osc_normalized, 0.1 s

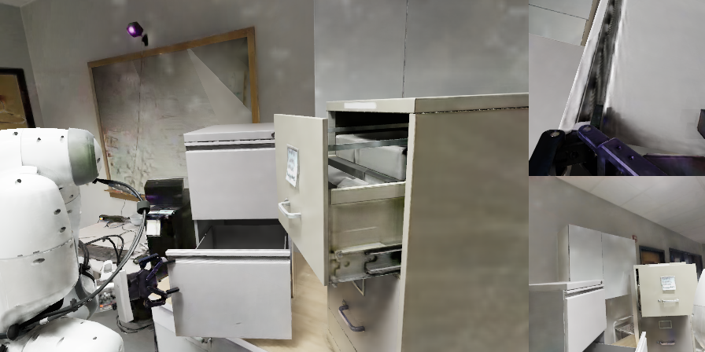R 401 159 271, 89 -45 -3, -11 -16 -98, 88. Camera -166 -561 772, 81 54 -23, 55 -84 -5

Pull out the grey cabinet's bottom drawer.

[-0.001, -0.001, 0.006, 0.001, 0.008, -0.002, -1.00]
